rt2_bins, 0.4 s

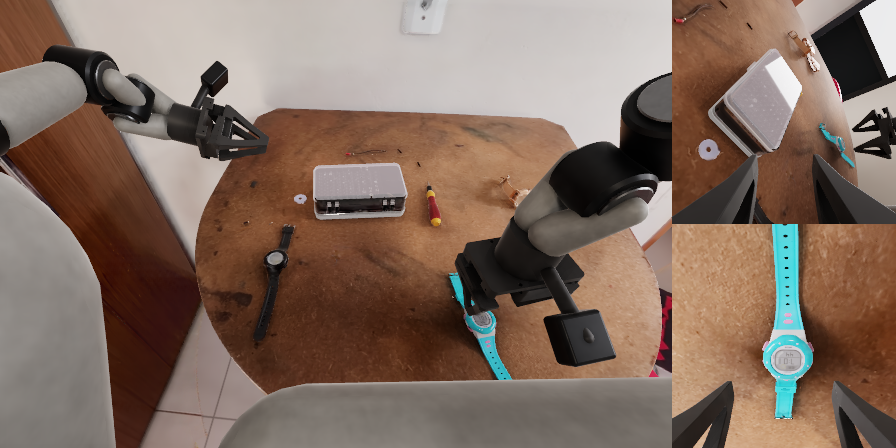R 275 -138 67, 0 0 -100, -17 99 0, 62. L 537 182 132, 3 -94 -34, -56 -30 77, 34. Base. Camera 66 58 443, 68 0 -73, -1 -100 -2

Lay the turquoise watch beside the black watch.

0 126 128 126 128 130 128 79 128 128 128 128 128 128 158 128 128 128
